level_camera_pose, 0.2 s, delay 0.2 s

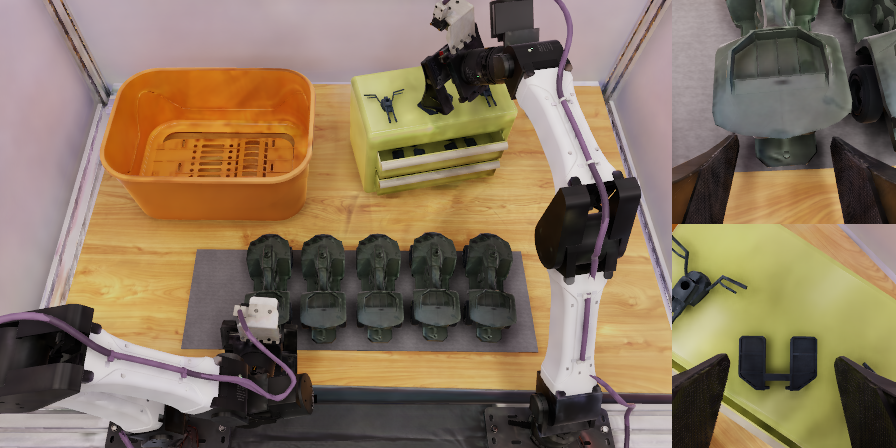R 179 742 724, -56 61 56, 71 0 70, 76. L -131 927 333, 4 42 91, 100 2 -6, 67. Camera 969, -1 86 51, 100 1 0
R545685431444561556571500570076 L467732333504542591600502494067

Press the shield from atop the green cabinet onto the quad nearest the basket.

R544690432445562555571501570077 L467732333505542591600501494066
